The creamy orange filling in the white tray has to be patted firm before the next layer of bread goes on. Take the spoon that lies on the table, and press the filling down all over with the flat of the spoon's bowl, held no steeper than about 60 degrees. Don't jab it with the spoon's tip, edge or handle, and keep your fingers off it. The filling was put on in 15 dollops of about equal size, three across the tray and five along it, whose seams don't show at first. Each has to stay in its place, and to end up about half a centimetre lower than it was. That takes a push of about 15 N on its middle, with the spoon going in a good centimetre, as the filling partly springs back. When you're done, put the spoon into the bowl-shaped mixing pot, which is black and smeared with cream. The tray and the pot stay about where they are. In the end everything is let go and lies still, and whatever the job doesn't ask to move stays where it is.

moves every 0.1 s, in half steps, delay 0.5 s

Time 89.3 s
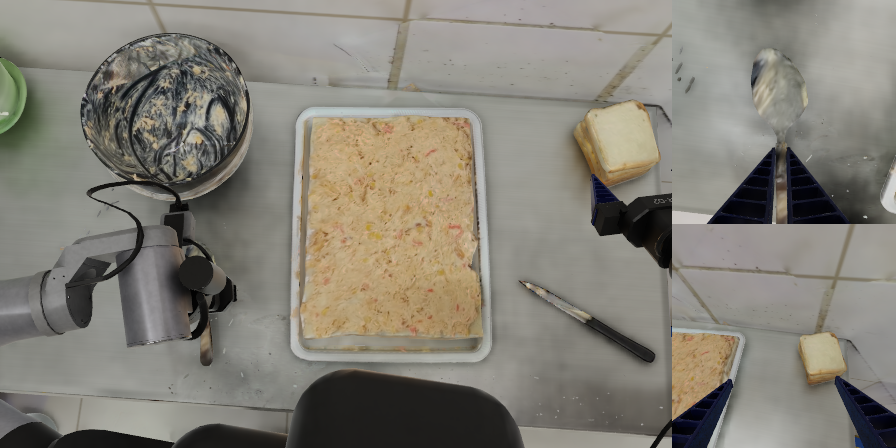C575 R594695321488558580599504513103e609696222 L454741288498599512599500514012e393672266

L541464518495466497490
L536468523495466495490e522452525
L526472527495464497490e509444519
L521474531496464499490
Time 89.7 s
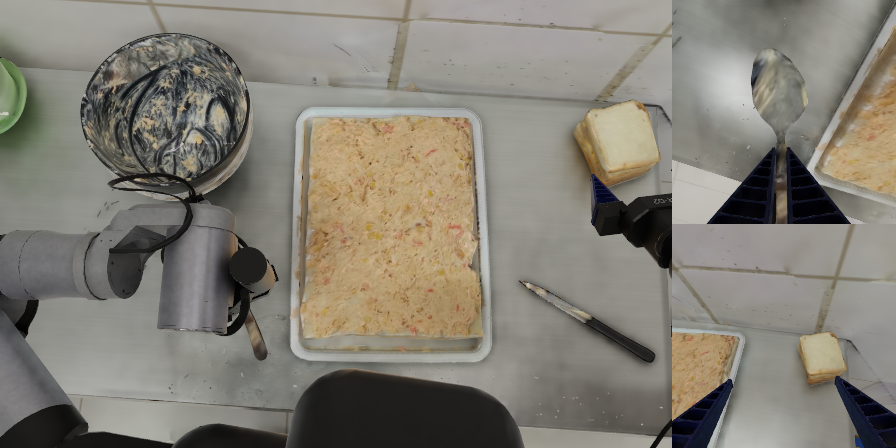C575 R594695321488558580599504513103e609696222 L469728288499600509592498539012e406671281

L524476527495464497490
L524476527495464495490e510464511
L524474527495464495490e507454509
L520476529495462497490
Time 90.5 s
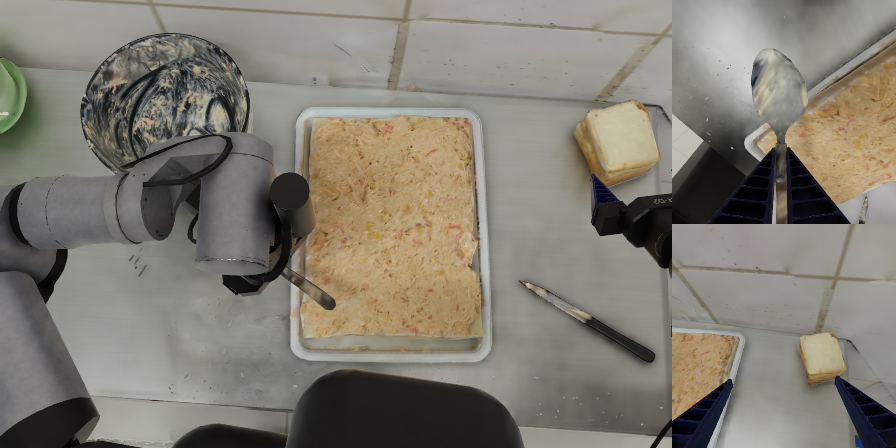C575 R594695321488558580599504513103e609696222 L482716296502600500559498581012e416660290

hold
hold
hold
R478508499499496506500e498502498
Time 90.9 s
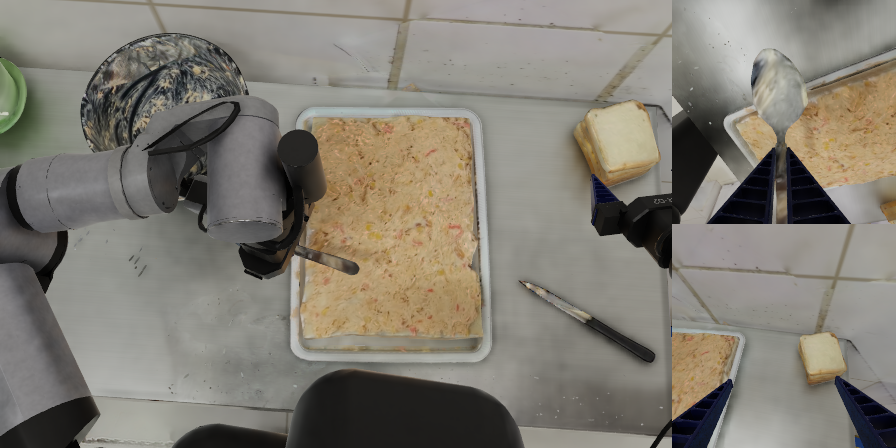C575 R594695321488558580599504513103e609696222 L487712301505600498538500593012e419654292

R419530497493488525500e493508495
R344554484483480551500e488516490
R290564459472474573500e484522484
R262554431460474586500e479524479
R265534406447476594500e477526477
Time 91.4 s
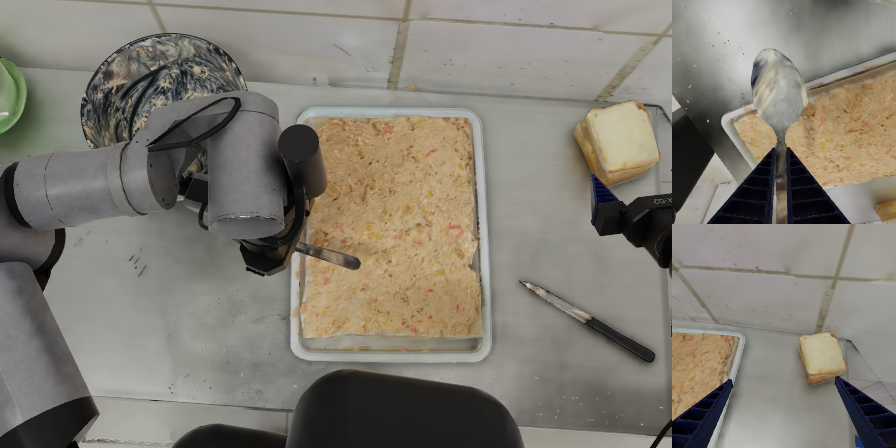C575 R594695321487558580599504513103e608696222 L487711301505600498537500593012e419652292

R287506393440480591500e476524475
R330486401439488581500e478522475
R379476418448490562500e483516478
R432484449467494537500e488510488
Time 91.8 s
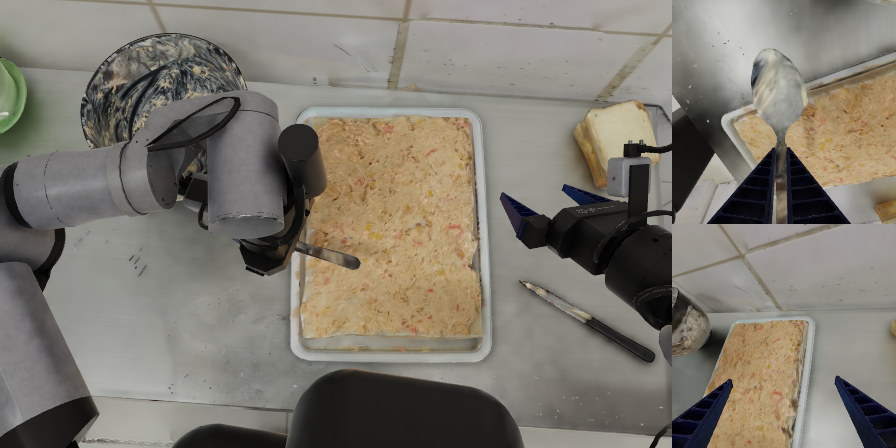C575 R559705316451556567585548522103e606699220 L487711301505600498536500593012e419652292

R473494482488498514500e495504495
R493498495
hold
hold
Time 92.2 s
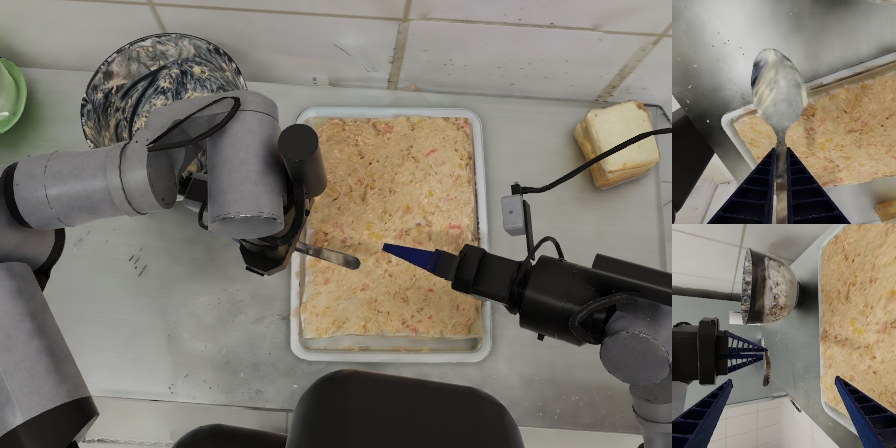C575 R518704296415534540536593499103e602704216 L487711301505600498536500593012e419652292

hold
R473508512500500500460
R449516525498498500460
R460510518498498500460
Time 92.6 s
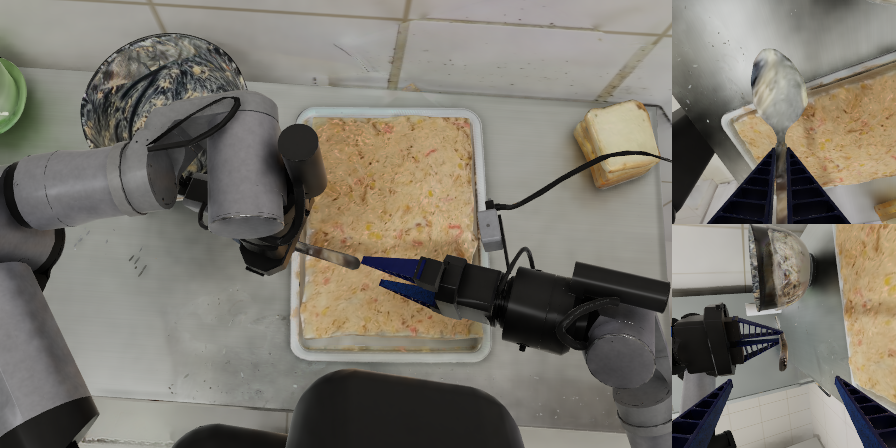C575 R512703292411528535526596490103e600705214 L487711301505600498536500593012e419652292

R462510516500500500460
R454516519500500500473
R459512512500498502489
R467510513
R469510512
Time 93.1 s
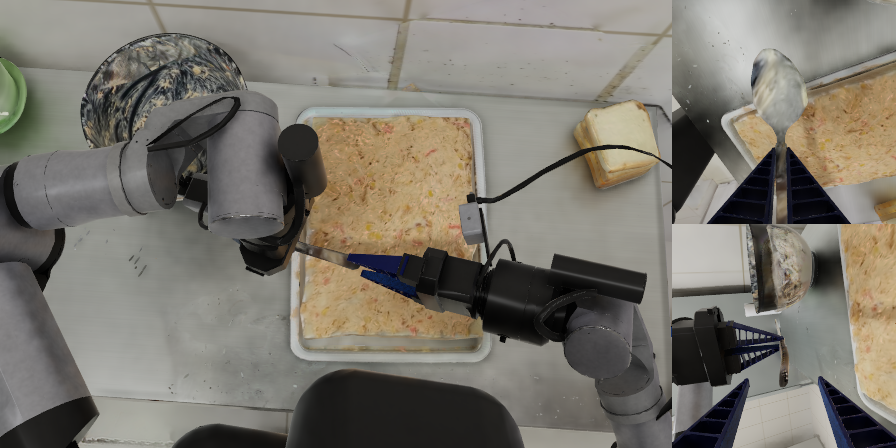C575 R506705294410528534526596489064e598707219 L487711301505600498536500593012e419652292

R473508510
R485506506
R489506506
R487506506
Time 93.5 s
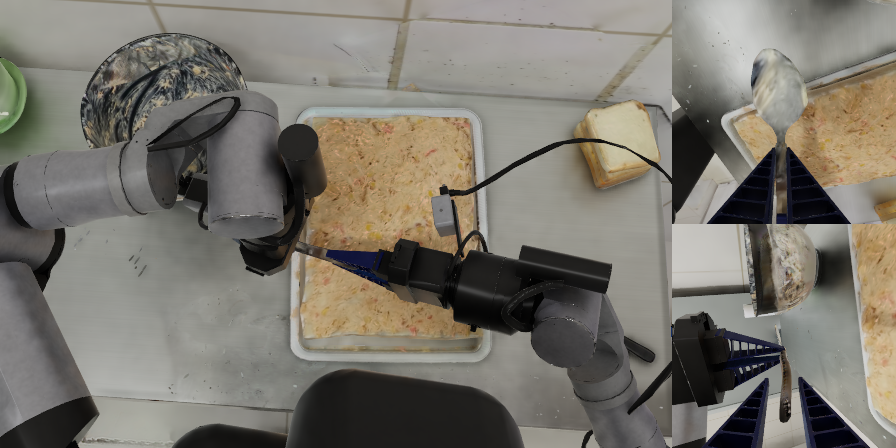C575 R499707297410527534525596490031e594709223 L487711301505600498536500593012e419652292

R487504506
R489504506
R490504503
R490504503
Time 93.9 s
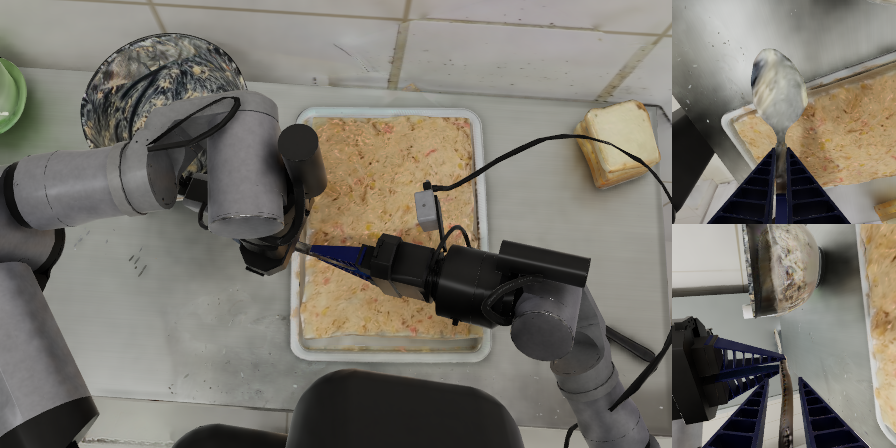C575 R494708299410527534525596490031e591710226 L487711301505600498536500593012e419652292

R490504503
R491504505
R492504503
R496502503500500500468
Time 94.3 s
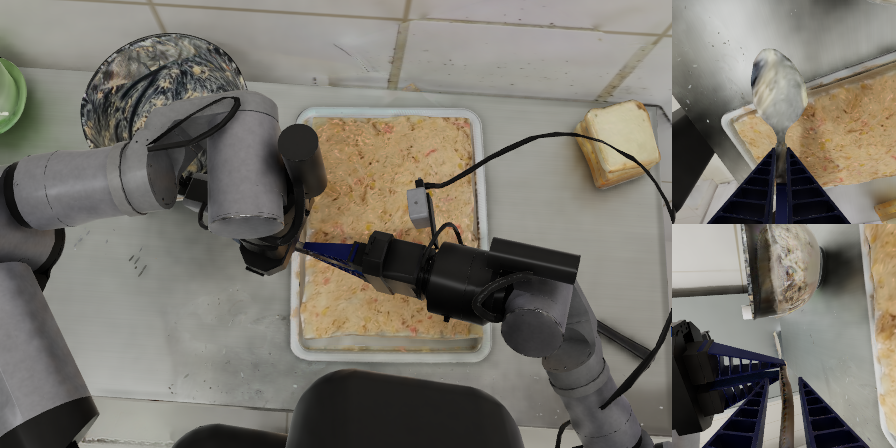C575 R492709300410527534525596490031e589711227 L487711301505600498536500593012e419652292

R500502500498500500468
R500500500500500500483
R500500500500500500488
R500500500500500500488
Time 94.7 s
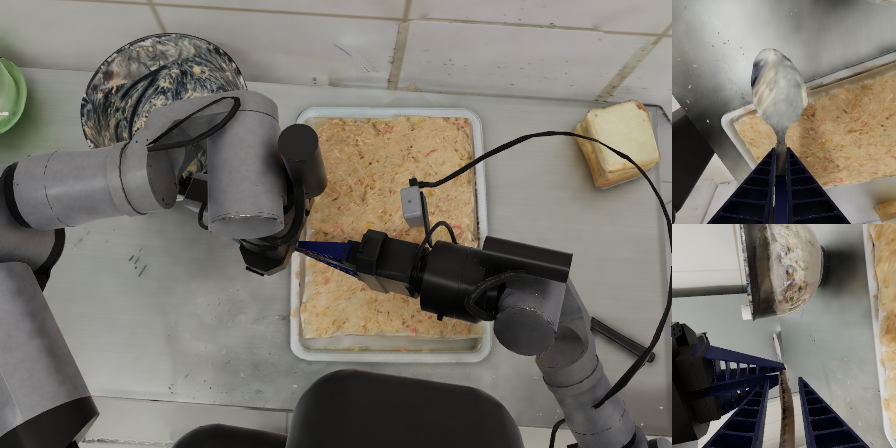C575 R490709301410527534525596490031e588711228 L487711301505600498536500593012e419652292

R500500500500500500488
hold
hold
hold
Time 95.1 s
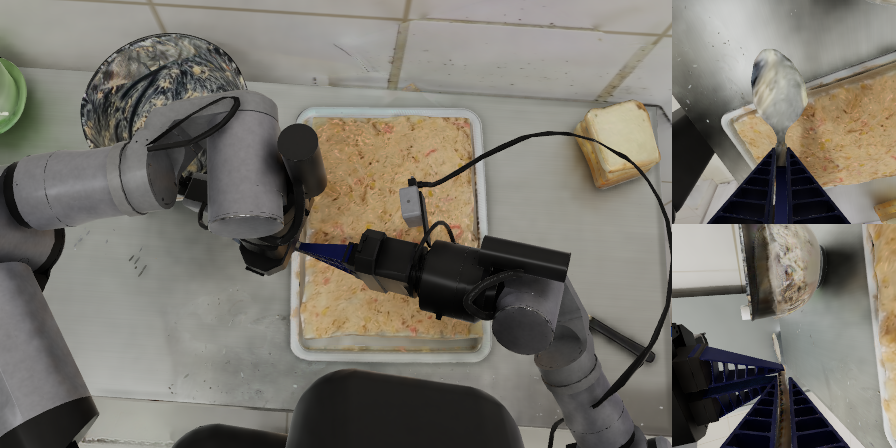C575 R490710301410527534525596490012e588711228 L487711301505600498536500593012e419652292

hold
L500500500500500500526
L500500500500500500526
L500500500500500500519
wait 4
L500478500
L500456500
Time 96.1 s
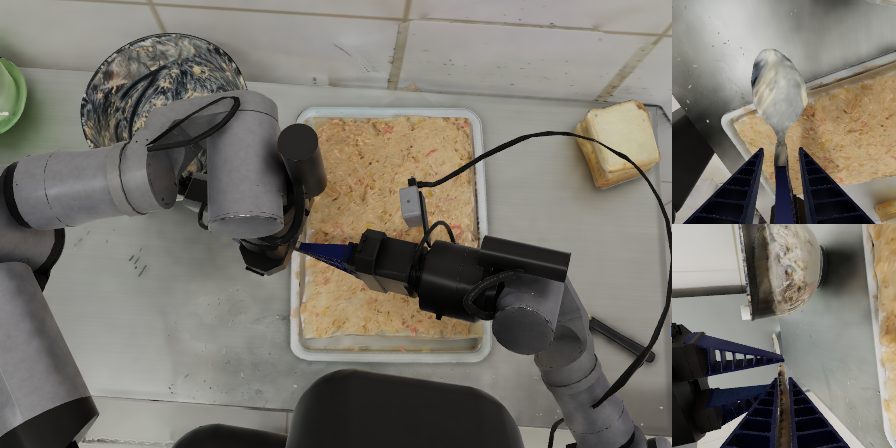C575 R490710301410527534525596490012e588711228 L487711301505600498536500593036e419652292

L501434506
L501424504e503432493
L501452504e499444492
L499486506
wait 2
